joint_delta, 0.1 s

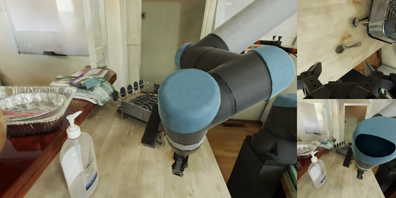R joints -161 -78 113 -102 -118 43, 389 155 158, -18 -55 -82, -25 -78 58, 85. Camera 480 490 474, 4 -90 -44, -100 -6 3

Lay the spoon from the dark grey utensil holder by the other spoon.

R499499498501500499501
